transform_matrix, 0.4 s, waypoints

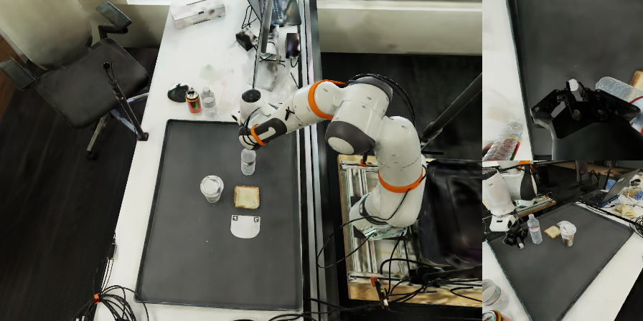R 483 -298 44, -2 2 -100, -8 100 2, 26. Camera 473 392 1272, 3 -45 -89, -100 -6 -1
matrix: -0.997 -0.078 -0.022 0.483 -0.079 0.997 0.019 -0.298 0.021 0.021 -1.000 0.044; gripper: 0.026

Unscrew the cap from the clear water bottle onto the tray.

matrix: -0.996 -0.086 -0.008 0.490 -0.086 0.996 -0.003 -0.305 0.008 -0.002 -1.000 0.019; gripper: 0.015
